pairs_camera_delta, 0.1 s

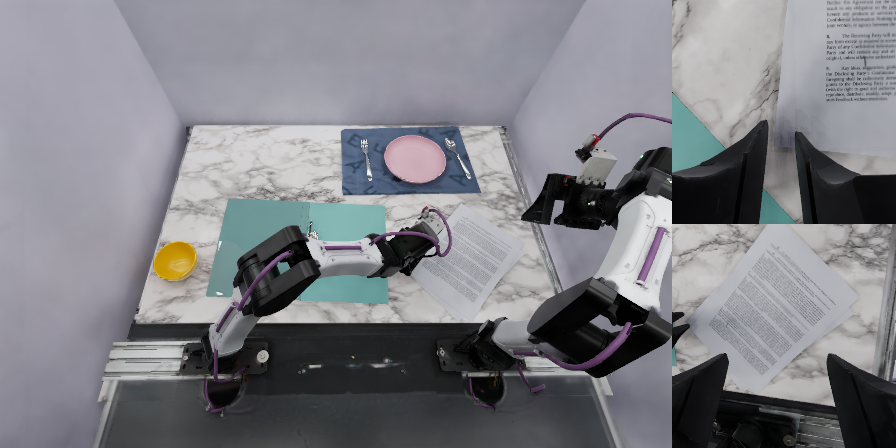R 461 -17 720, -19 -14 97, 97 9 21, 81. L 193 93 888, 46 -7 89, 73 60 -33, 21. Camera 852, 0 -49 -87

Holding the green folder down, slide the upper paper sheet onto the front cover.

R: grip=+1 | L: position x=+2 y=+2 z=+2 rotation rx=-0.2 ry=-0.2 rz=+0.5 grip=+1
